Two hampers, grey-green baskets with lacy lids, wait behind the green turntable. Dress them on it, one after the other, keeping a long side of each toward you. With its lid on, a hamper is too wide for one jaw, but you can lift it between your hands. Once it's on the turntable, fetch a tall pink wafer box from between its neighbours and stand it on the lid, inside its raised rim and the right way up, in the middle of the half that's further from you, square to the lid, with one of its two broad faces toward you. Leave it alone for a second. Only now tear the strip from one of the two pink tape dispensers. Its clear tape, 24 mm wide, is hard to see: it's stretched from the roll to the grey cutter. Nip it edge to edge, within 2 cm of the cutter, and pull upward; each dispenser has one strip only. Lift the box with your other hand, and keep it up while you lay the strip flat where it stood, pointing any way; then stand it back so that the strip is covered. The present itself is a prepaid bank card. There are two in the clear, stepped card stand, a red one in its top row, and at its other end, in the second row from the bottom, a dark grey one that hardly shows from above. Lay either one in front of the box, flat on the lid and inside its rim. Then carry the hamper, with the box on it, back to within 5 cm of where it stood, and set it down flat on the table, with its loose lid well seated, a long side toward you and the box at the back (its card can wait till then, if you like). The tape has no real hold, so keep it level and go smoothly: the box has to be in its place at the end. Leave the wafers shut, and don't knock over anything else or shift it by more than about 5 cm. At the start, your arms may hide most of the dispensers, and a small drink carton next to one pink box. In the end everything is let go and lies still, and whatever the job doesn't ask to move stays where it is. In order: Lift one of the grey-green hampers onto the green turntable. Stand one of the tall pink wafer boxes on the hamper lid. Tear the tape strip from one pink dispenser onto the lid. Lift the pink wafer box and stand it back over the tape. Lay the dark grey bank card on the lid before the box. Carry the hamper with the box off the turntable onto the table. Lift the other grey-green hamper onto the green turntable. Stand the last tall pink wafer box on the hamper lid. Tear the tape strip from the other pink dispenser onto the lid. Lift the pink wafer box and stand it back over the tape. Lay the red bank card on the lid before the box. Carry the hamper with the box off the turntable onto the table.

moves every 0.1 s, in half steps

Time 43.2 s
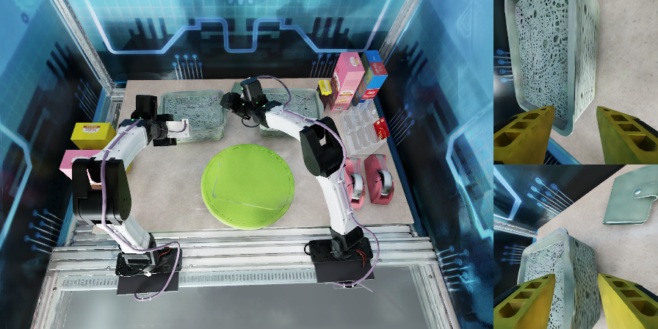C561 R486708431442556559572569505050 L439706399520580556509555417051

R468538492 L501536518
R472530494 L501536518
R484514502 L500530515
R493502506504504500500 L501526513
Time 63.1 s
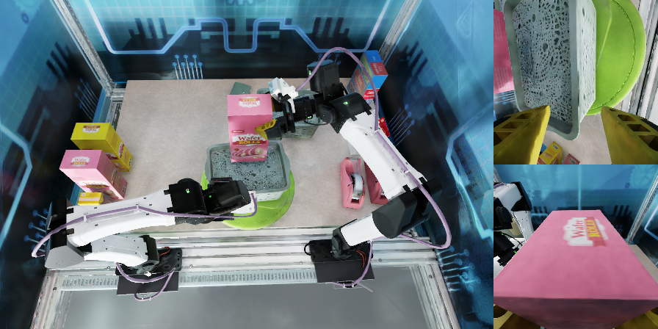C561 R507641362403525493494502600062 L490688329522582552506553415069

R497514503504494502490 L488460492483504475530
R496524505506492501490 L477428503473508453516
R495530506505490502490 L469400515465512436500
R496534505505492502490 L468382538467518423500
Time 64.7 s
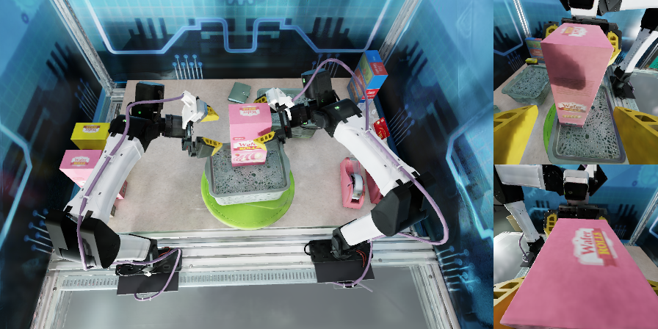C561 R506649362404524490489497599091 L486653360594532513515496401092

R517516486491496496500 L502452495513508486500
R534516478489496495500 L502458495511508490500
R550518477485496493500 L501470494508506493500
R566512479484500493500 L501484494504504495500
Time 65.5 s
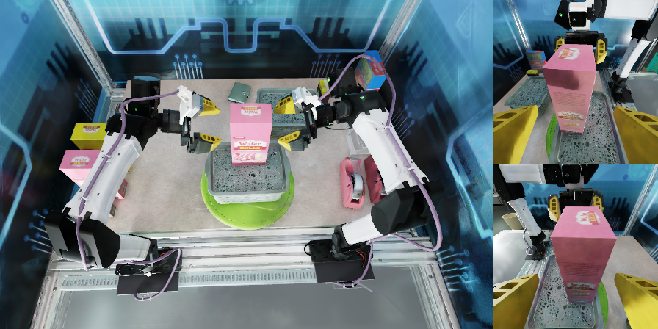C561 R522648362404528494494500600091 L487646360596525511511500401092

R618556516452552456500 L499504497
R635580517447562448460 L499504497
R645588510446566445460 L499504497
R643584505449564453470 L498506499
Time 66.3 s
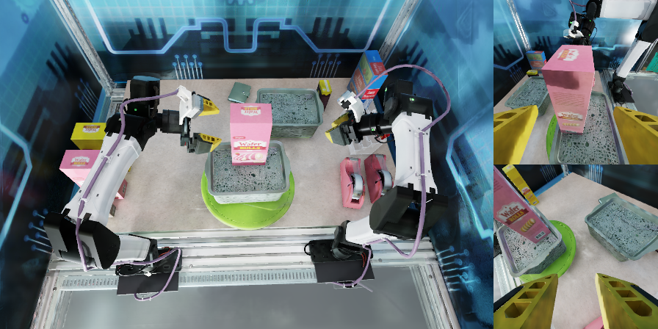C561 R567667372434567535562521576044 L487646359596525511511501401092

R652614494433566459500 L500508500
R656618494430566460500 L500506500
R659616493430568460500 L499504502
R664612493432568456500
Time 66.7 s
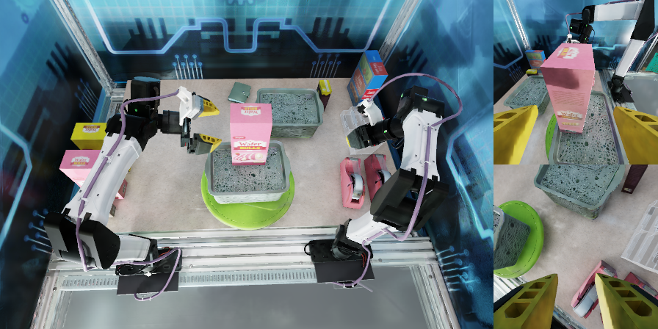C561 R587680374456584533583524550044 L487647359596526511511500401092

R666606496436568456500
R668596501442568454500
R669584504445566451500
R650570502453560454500
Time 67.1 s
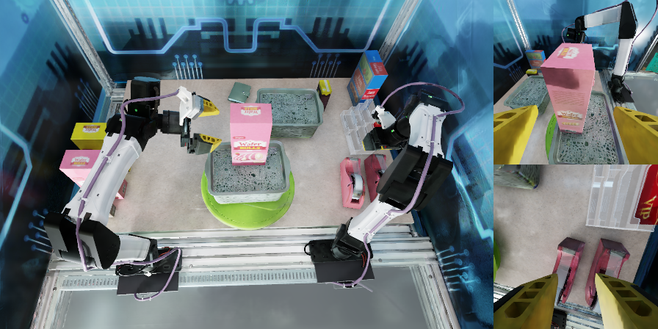C561 R610696375481597517597517516044 L487647359596526511511500401092

R631560496457552459500
R591538488469536471500
R559518487479524479500
R535506485484514486500
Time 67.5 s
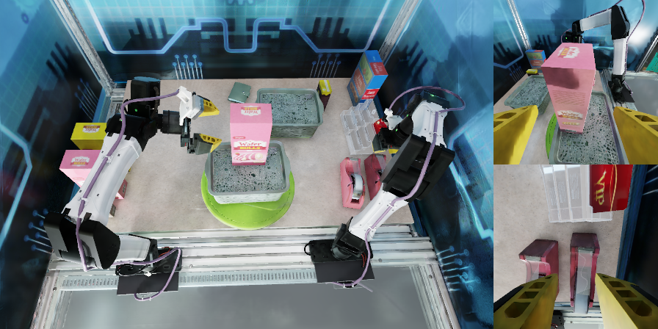C561 R623703376496600507600504496044 L487647359596526511511500401092

R525504487487510490500
R521504488488508492500
R518506489487508494500
R515506487489506495500
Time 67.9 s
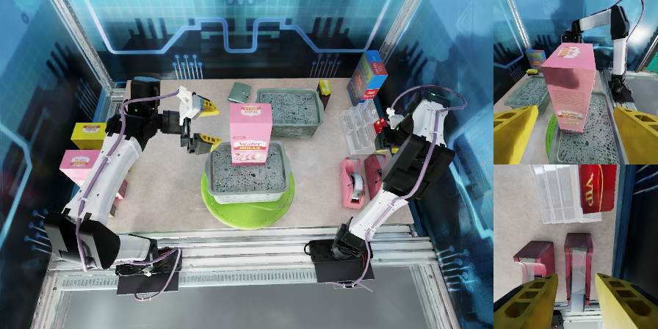C561 R625702377500600506600501494044 L487647359596526511511500401092

R508508486489504500500
R500506485491502500500
R497502488493502501500
R495500491
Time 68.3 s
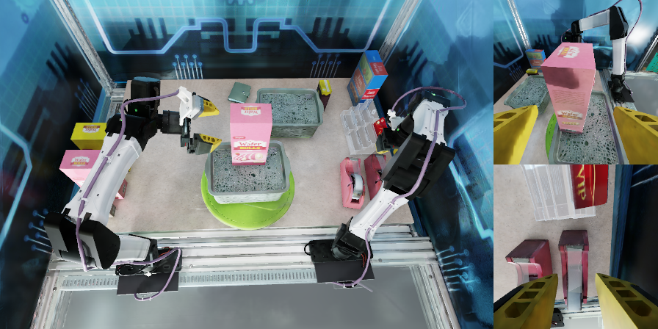C561 R626703375501600502600499492044 L487647359596526511511500401092

R494500495
R496500498
hold
hold
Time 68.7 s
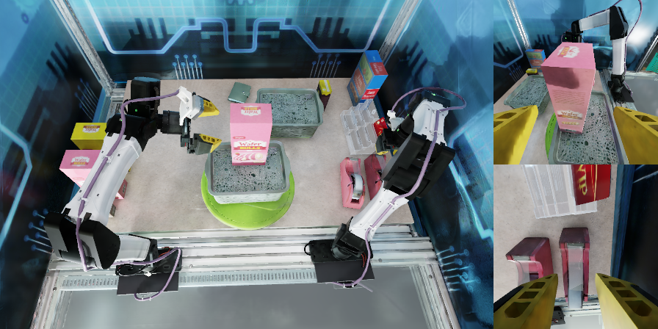C561 R626703374500600501600500491044 L487647359596526511511500401092

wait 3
L490498502
L480498504498502499500
L486500511500508500500
L500502515499516497500
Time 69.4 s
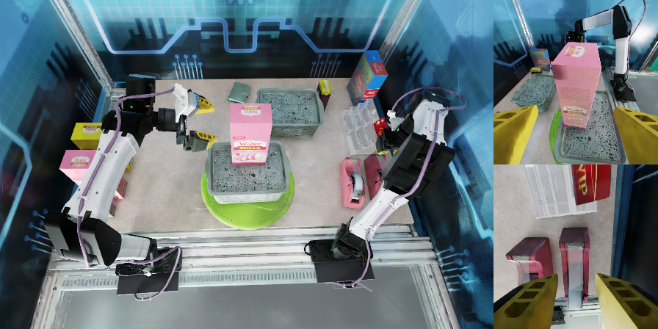C561 R626703374500600501600500491044 L484646361595527513514500401092

L508508506497518497500
L512508497497516497500
L515502491498514495500
L520494494500514496500
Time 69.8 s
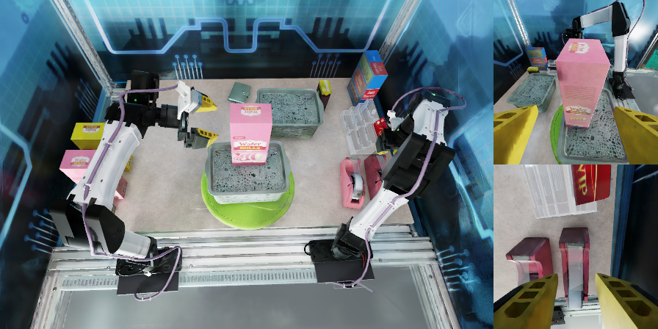C561 R626703374500600501600500491044 L485648364596528509509500400092

L524496495500514496500
L526500496500514496500
L521502492498514495500
L516500494498512495500
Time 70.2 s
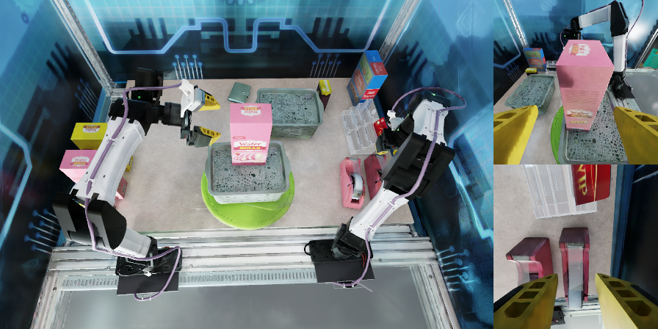C561 R626703374500600501600500491044 L487648365596528507507500400092

L512498492498510495500
L511496490498510495500
L511498490498510495500
L511498490498510495500
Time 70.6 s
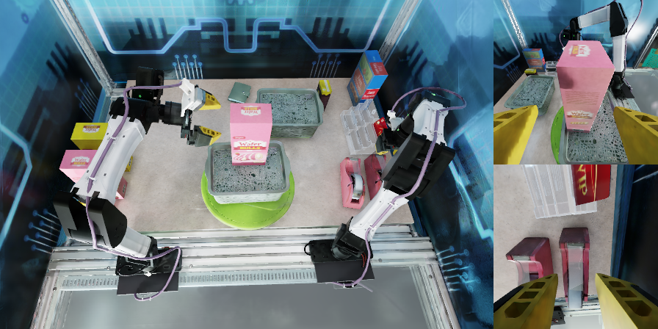C561 R626703374500600501600500491044 L487648365596528505505500400092

L509500491498508495500
L505500494
L502498496
hold
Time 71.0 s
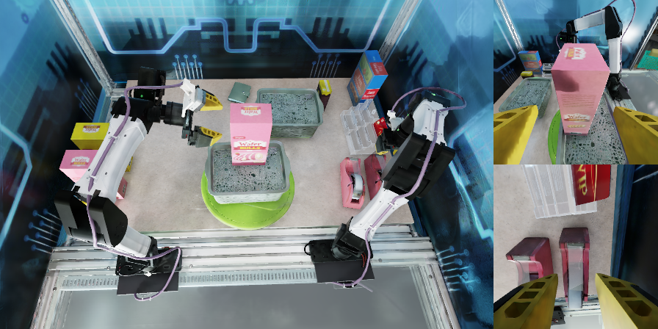C561 R626703374500600501600500491044 L488647364597526503503500400092

hold
hold
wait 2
R499512502 L513504501
R498524504500498500500 L524504500
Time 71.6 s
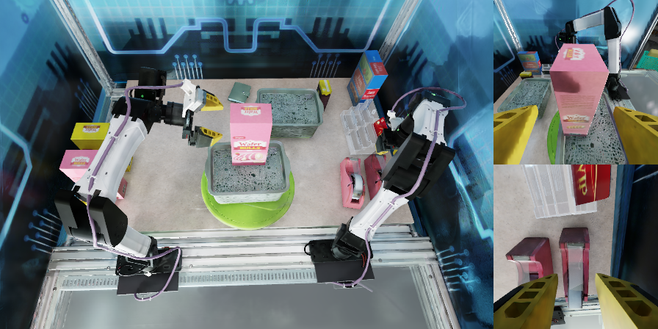C561 R626703375500600501600500491044 L489647363597525501501499400092

R500540504 L545506503
R500552504 L551510510
R497552501 L540512514501492503500
R499544502 L532512521503488503490
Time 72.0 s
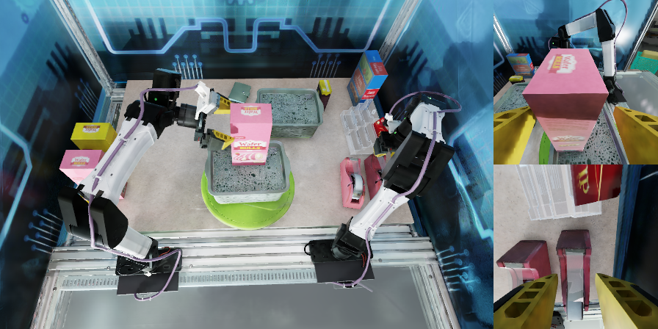C561 R626708375500600500600500491044 L496647361597525496497498400092

R499536502503498499500 L527514523504486502490
R499534502 L524518524504486502494
R498532499 L521516521504488502500
R498526499 L514508522505488502500
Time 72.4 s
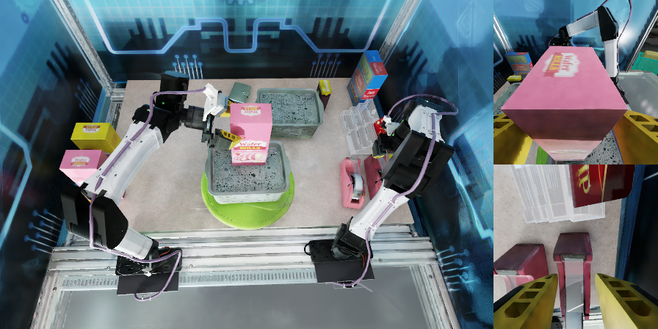C561 R627711375501600501600499491044 L501649361597525497498498400083

R496526498 L512510521505488502500
R497528497 L512516521504488502500
R495530496 L512520521504488502500
R495528496 L511520520504490502500
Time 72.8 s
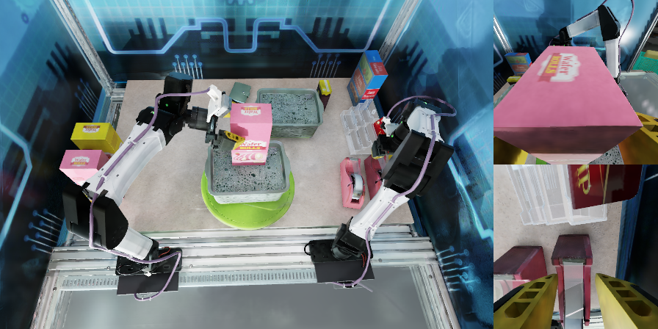C561 R627713376501600502600499491044 L503650361597525498498498400083

R495524496 L506514520504490502500
R495520496 L502510521504490502500
R496518494 L502512521503490503500
R494518493 L500512520503490503500
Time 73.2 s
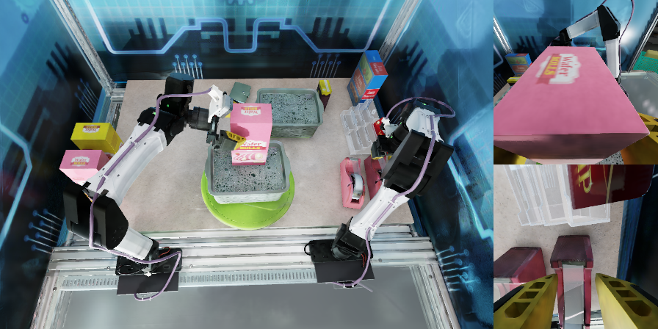C561 R627714375501600502600499491044 L504651362597525498498499400083

R496514494 L500512520503490503500
R498506499 L499510517502490501500
L500506511502494501500
L499502506
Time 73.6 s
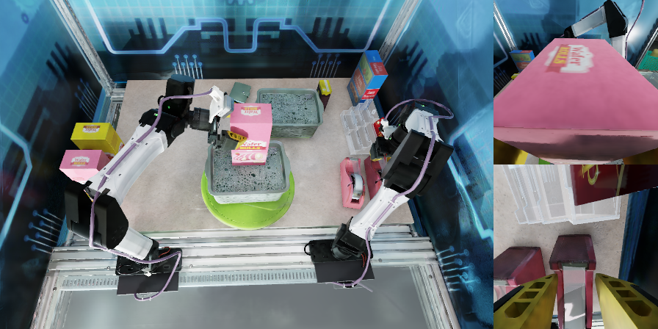C561 R626715375501600501600499492044 L504653364596526502502499400083

L499494502
L500494500
L500496500
L498496499
L499496497
L499496497
L499496497
L499496497
L499496497
L501496498
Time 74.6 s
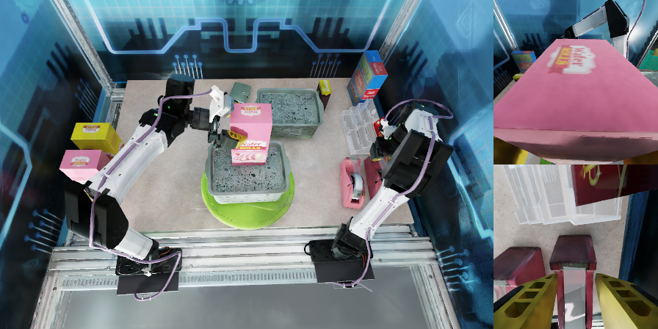C561 R626716375501600501600499492044 L504653364596526503503500400083

R499500497499500502460 L501496498
R501500498499500502460 L501496498
R501500498498500499477
R503500499498500499478
R503500499500500500478
hold
R503496499
R503490499
R500476500
R500464500
